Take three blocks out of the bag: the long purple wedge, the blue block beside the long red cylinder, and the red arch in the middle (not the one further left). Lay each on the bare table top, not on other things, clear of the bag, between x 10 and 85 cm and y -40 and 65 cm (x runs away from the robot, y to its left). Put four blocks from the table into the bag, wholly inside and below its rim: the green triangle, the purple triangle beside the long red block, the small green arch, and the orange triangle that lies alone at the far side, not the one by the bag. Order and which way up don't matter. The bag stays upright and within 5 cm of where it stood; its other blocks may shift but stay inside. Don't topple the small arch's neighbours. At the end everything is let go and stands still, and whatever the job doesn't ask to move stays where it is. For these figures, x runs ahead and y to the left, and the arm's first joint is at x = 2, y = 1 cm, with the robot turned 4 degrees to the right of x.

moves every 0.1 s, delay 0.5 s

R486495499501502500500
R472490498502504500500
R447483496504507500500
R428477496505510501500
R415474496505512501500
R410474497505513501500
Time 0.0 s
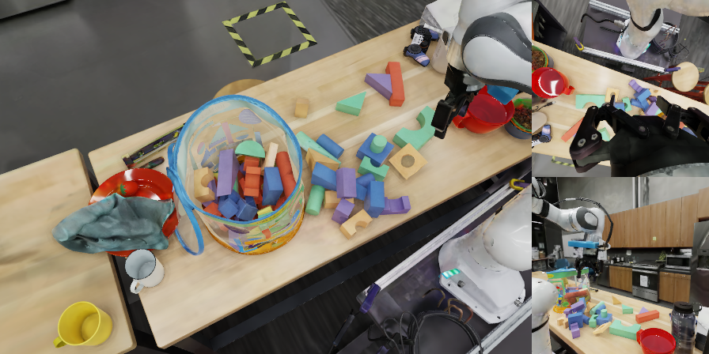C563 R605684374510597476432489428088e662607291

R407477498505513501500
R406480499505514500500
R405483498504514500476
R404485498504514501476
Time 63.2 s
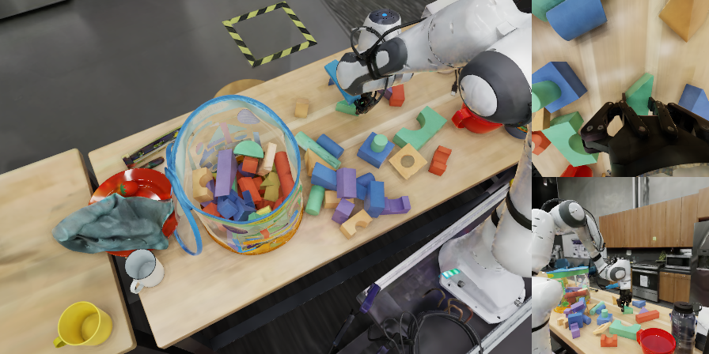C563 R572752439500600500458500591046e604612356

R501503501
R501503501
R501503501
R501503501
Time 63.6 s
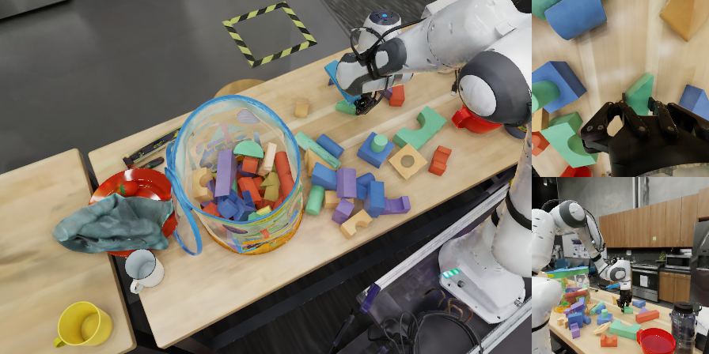C563 R572753439500600500458500591046e604612356

R501503501
R501503501
R501503501
R501503501
R501503501
R501503501
R501490501
R501477501
R499456500500498499490
R497436499500497499490
R488416493499495498490
R480404486498495498490
R472400480498493498490
R469402477498493497490
R468407474498492496490
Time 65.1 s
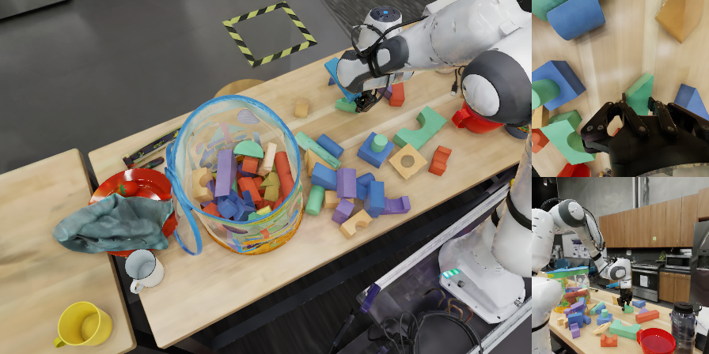C563 R572747441499600501456499590046e607610353

R467411474498491495490
R464416472498490494490
R462418472498490494490
R460421471498489494490
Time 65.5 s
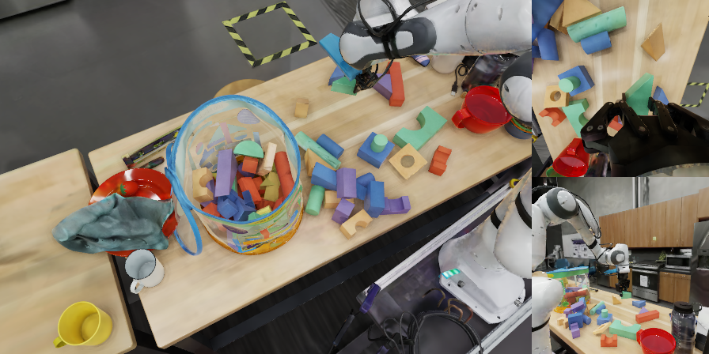C563 R562721438498600500448499585046e615604345

R459423470499489493490
R457427468499488493490
R455430466500487493490
R452436464500487493490
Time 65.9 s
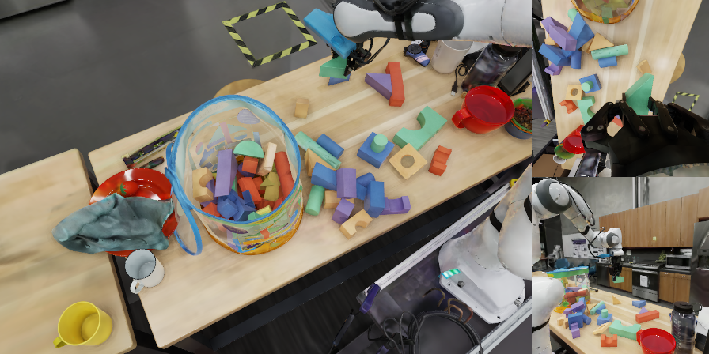C563 R549696430499600497437502577046e620600339

R450441463500486492490
R446450459499486492490
R443456456499486492490
R440468451499486493490
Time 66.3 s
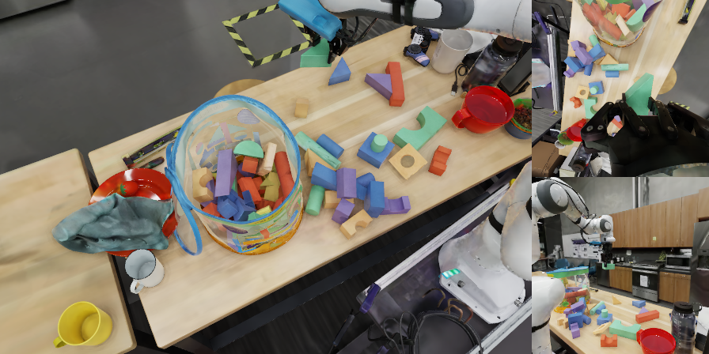C563 R534674418501600495426504568046e618600337

R438478446499486494490
R442497442499486494490
R446511440499486494490
R458533442499487495490
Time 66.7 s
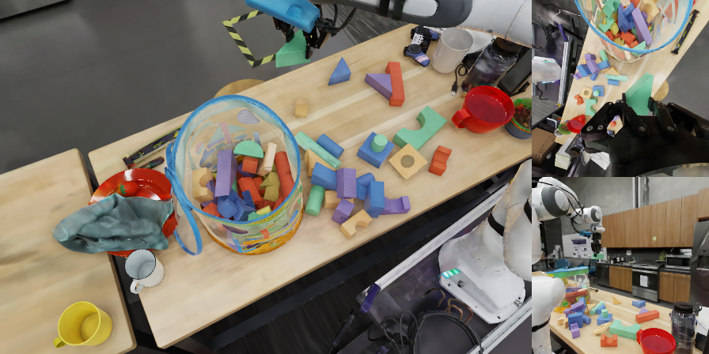C563 R518658403505600494417507555046e611603336

R469549445499488495490
R484564455499489496490
R497575463500489497490
R512583472500490497490
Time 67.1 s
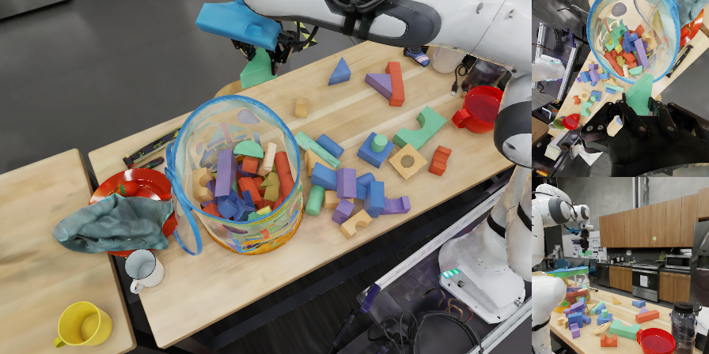C563 R500655383508599494409510539046e600607336

R522586478500490497490
R532585485501490497490
R538581489501491498490
R539572494502492499490
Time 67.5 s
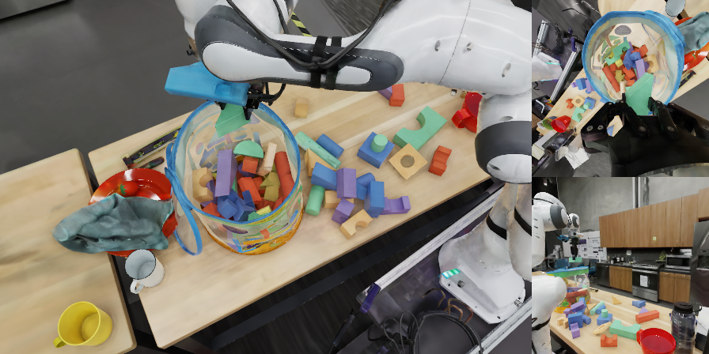C563 R490673367513599493404514526046e594610333

R538563497502493499490
R531549498503495499490
R524539499503497500490
R517526501503498500490
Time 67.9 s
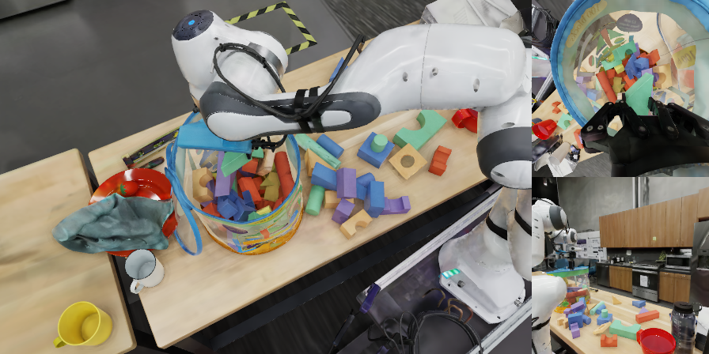C563 R492701361516598492403517515046e594610332

R512517502503499500490
R509508502503499499490
R507502503503500499490
R505499503503500499490
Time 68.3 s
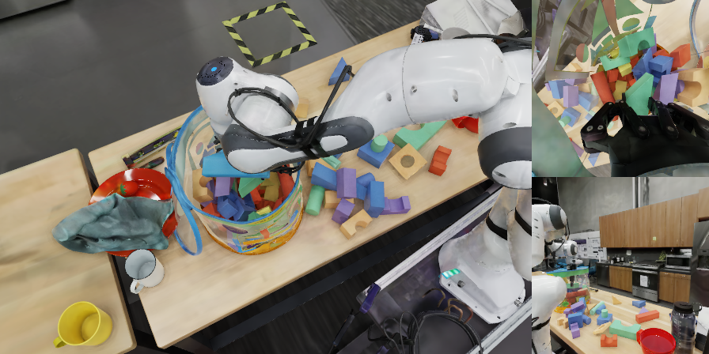C563 R499720360517598492402518510046e594610332

R505498504503500499490
R505498504503500499490
R505498504503500499490
R505498503503500499490
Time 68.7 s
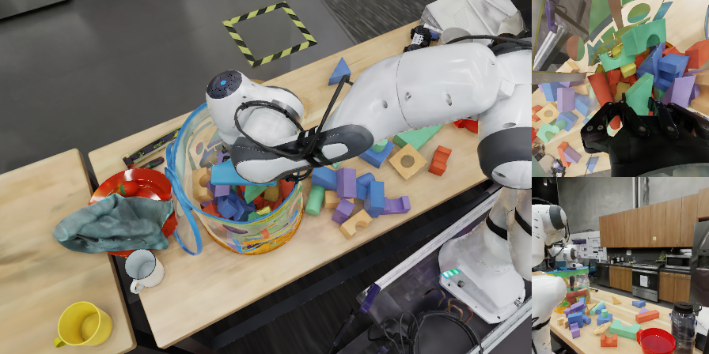C563 R501725360517598492402517509046e594610332

R504498502
R504498501
R503498500
R502498499
R501498499
R501498499
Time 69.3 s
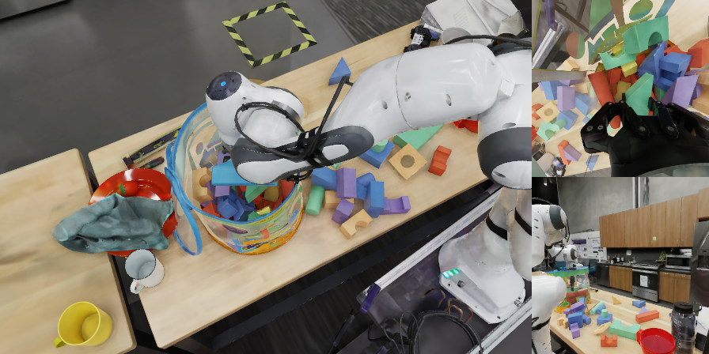C563 R501725361517598494402518508046e594610332

hold
hold
hold
hold
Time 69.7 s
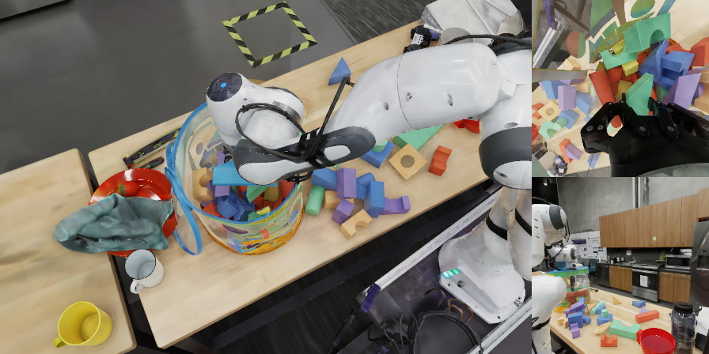C563 R502725361518598495402518509046e594609332

hold
hold
R499501500500500500520
R499501500500500500520
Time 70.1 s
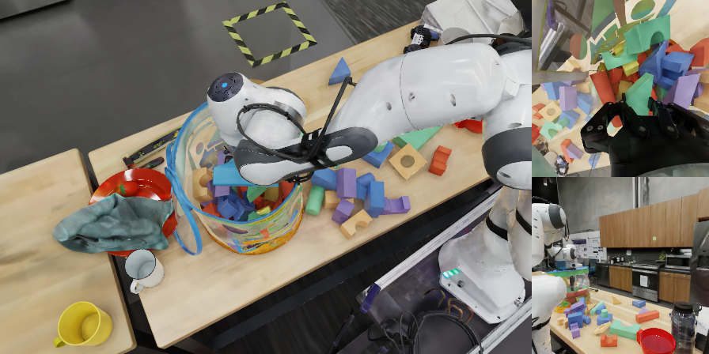C563 R502725360517598495402518510046e595609331

R499501500500500500520
R499501500500500500513
hold
hold
hold
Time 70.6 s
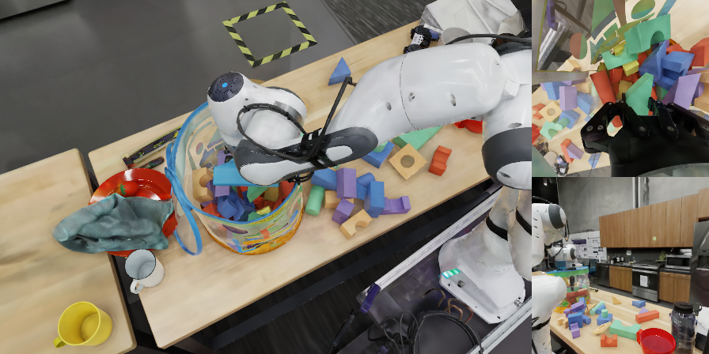C563 R502725360517598495402518510053e595609331

hold
hold
hold
hold
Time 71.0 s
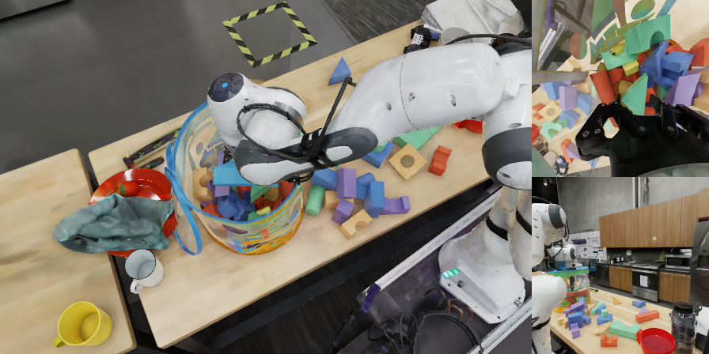C563 R502725360517598495402518510066e595609331

hold
R498487501
R497473501
R491455502
R487440502
R475443505503496504492
R465453509507493509492
R457480516512488515494
R451502523516484520500
R458525528512486515500
R470540530506490508500
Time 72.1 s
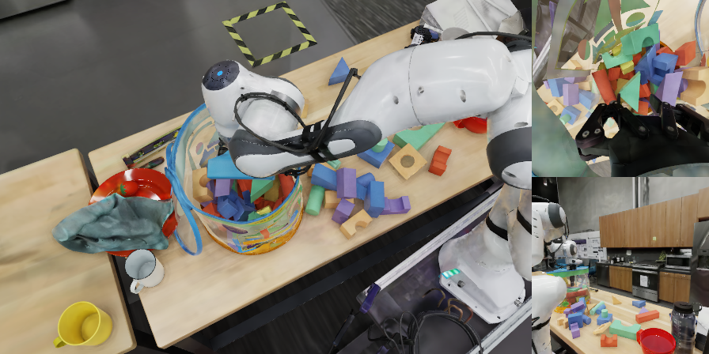C563 R497713361514599496402515509064e596608331

R482544525502494502500
R488541521501496500500
R492526514500497500500
R493511508500497500500
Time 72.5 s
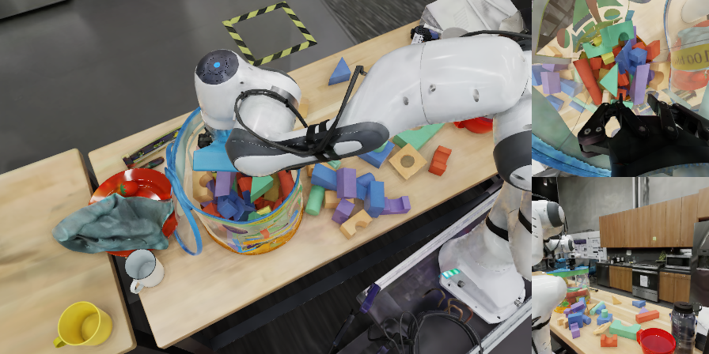C563 R483708367495599510400495500058e596608330

R494500506
R495495505
R496495505
R497496505
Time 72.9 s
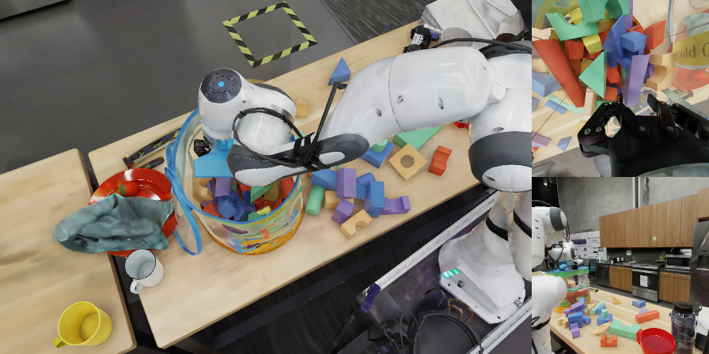C563 R480722371493599512400493497058e591612332

R498498504
R499499503
hold
R500502498
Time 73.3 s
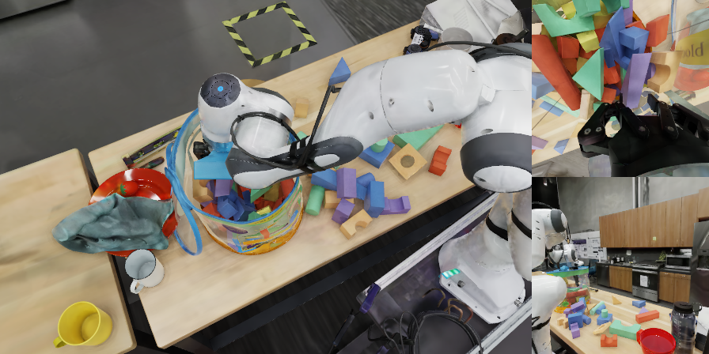C563 R479722372492599513400493496058e589613332

R501502498
R501501498
hold
hold
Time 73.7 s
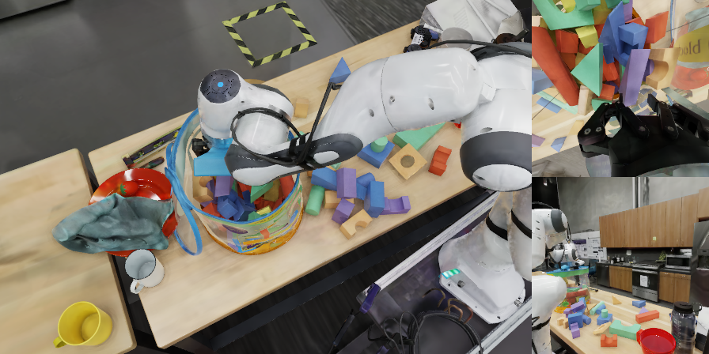C563 R478721373492599513400492494058e589613333

hold
hold
hold
R503499497
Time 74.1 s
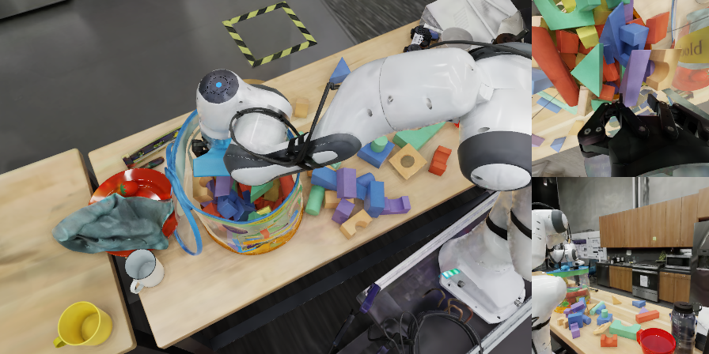C563 R478722373493599512400493494058e589613333

R505499496
R506498495
R506498496
R506499497
R505501498
R504504499
R504507500
R503510501
R501512501
R500512501
R498512502
R496510502
R495509502
R495510502
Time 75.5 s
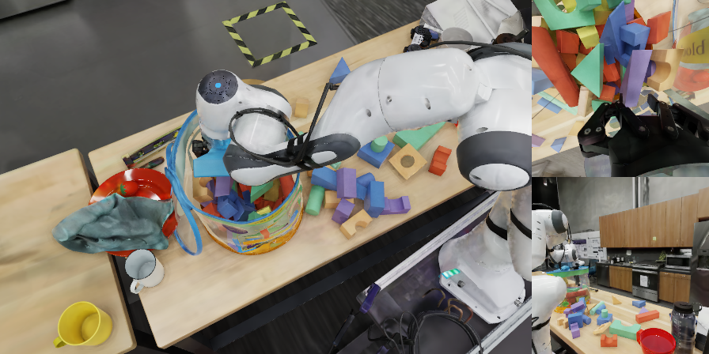C563 R479723373494599512400494494058e588614333

R494510502500501503500
R494511502500501503500
R494512502500501503500
R494511501500501503500
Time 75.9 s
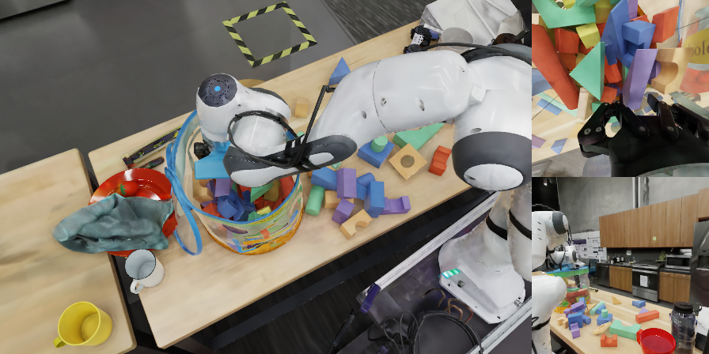C563 R479726373495599512400496495058e587614333

R494511501500501503500
R494511501500501503500
R494511501500501503500
R494508501500501503500
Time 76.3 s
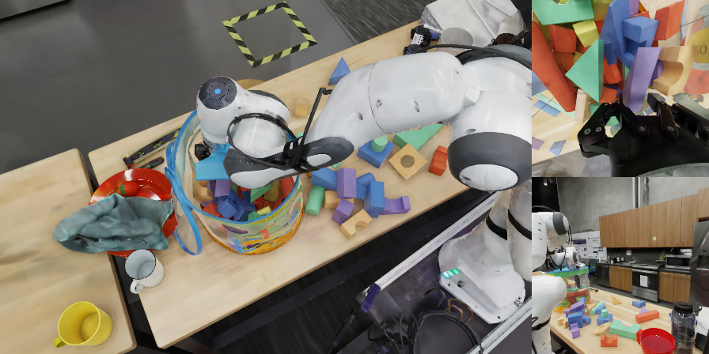C563 R479729374495599512400496495058e586615334

R494505500500501503500
R494502500500501503460
R494501500500501503460
R495501500500501503460
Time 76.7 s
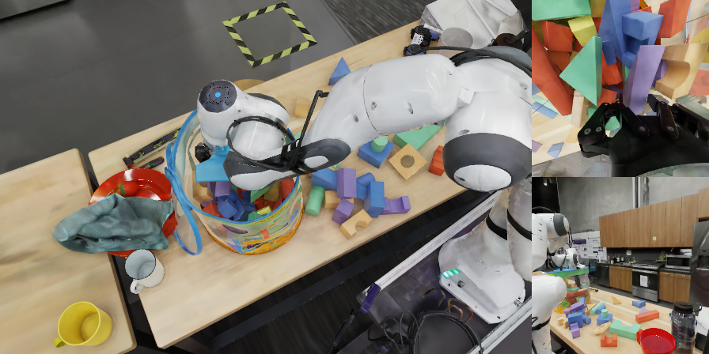C563 R479732374495599512400496495058e585616334

R495501500500501503460
R496502500500501502464
R497502500500500502465
R498502500500500502465
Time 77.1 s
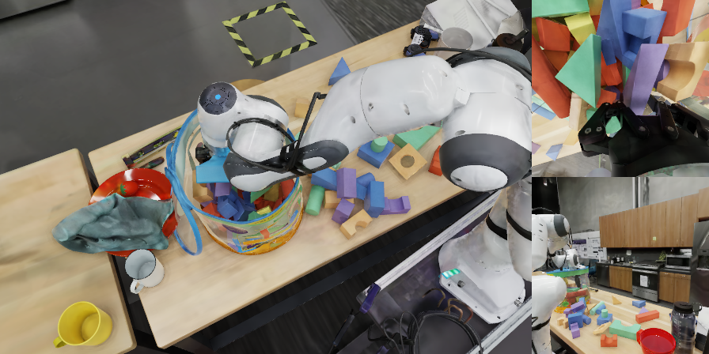C563 R479733374495599512400496495046e584617334

R499501500
R500501499
hold
R502501499
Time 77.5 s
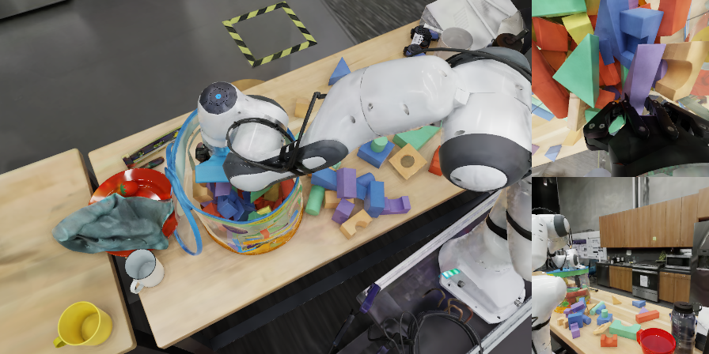C563 R478732374494599512400494495036e584617334

R502501499
R502501499
R502500499
R502500499
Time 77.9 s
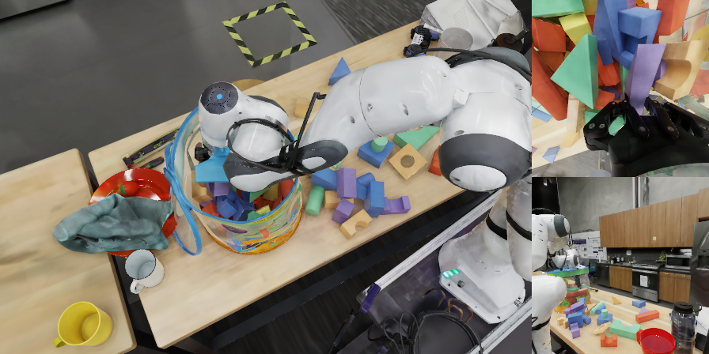C563 R477733375492599512400493495036e584617335

R502500499
R502500499
R502500499
R502500499
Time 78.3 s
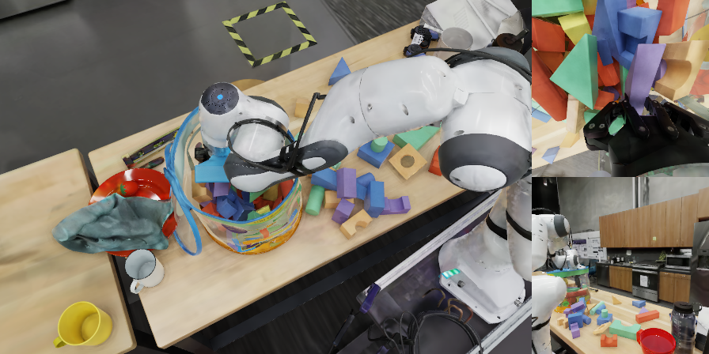C563 R477733374492599512400493495036e585616334

R503491498
R503482497
R504462495501498500490
R506442492501496500490
R505422487501489502490
R506410483502482503490
R508403482503473505490
R512402482504467506490
R520403489504462507490
R525405495505459507490
R533409507505456508490
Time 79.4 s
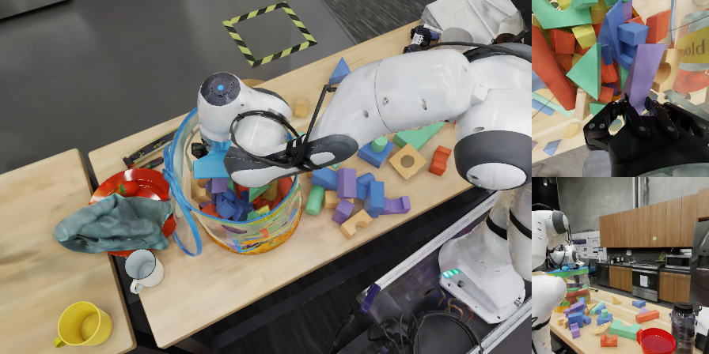C563 R476718372488599512401489488036e591612333

R538414514505454509490
R545422524505453509490
R550430531505453509490
R557442540506453510490
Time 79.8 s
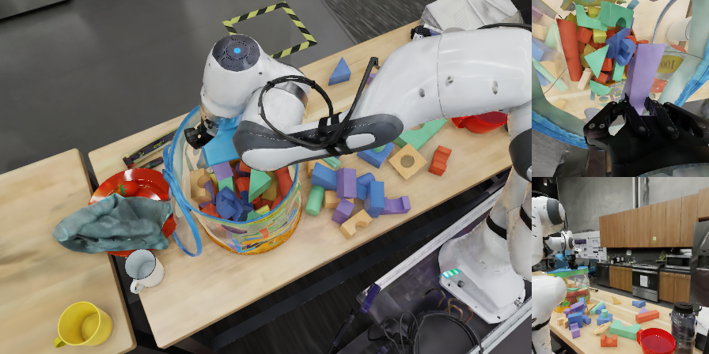C563 R476689367474596509413481454036e605604330

R561451546506452510490
R565465551505453510490
R566476554505454510490
R565489555504457510490
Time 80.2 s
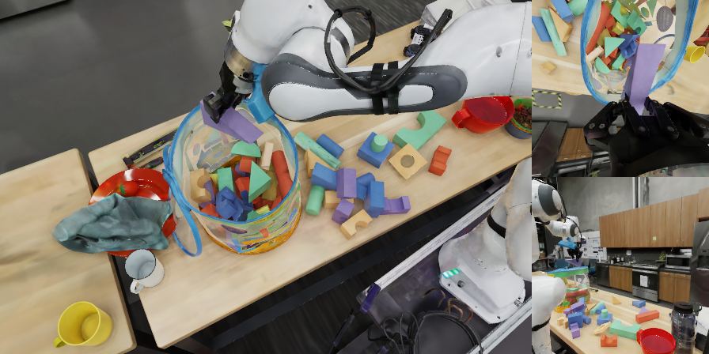C563 R485665374462592499445476420035e619599328

R563499555504460509490
R560513553503468507490
R557523552503474506490
R554535549502483503490
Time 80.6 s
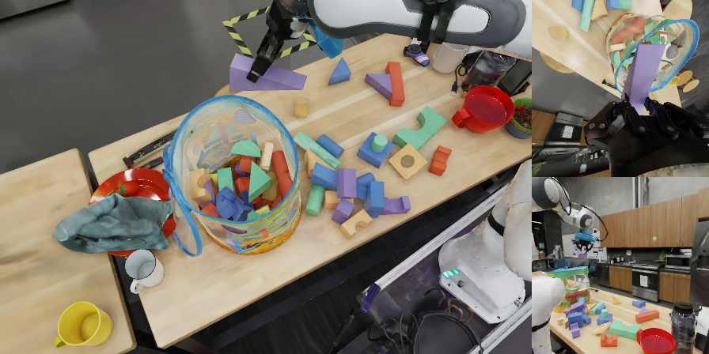C563 R504654391456588484489477403035e628598329

R553542546501489501490
R551550539500493500490
R551556533499495500490
R549562527499496501490
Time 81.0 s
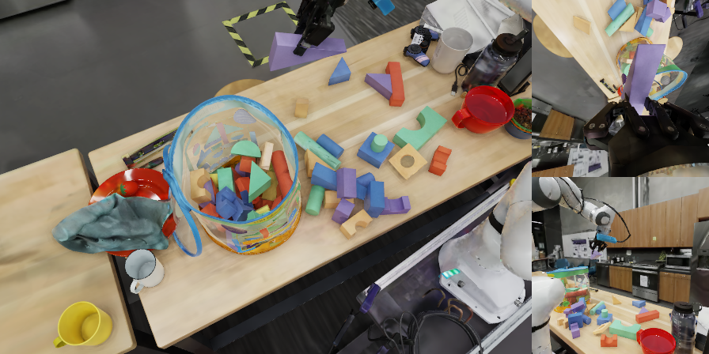C563 R524658408455585472522481404035e630598333

R547565524
R543570520
R540573517
R536576512
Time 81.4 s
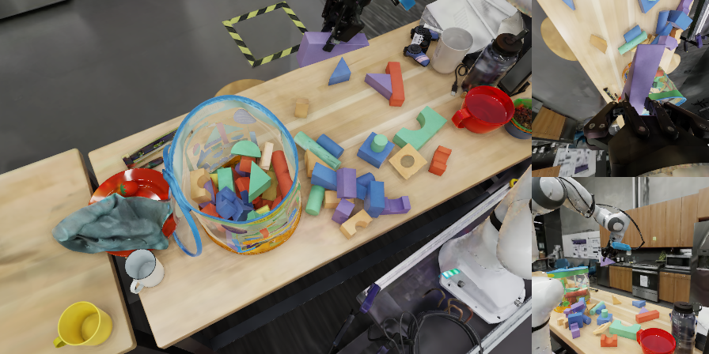C563 R540673422457585470530482406035e627599338

R533578510
R529578506
R526577503
R520570502
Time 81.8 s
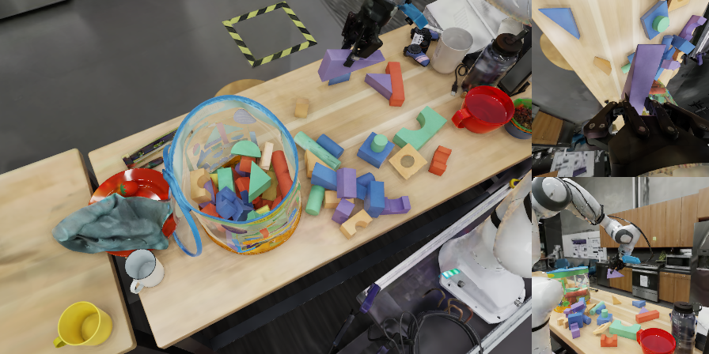C563 R555695428457584468531480407035e624601343

R514564502
R506552504
R500542506e485516522
R497529507e490512517
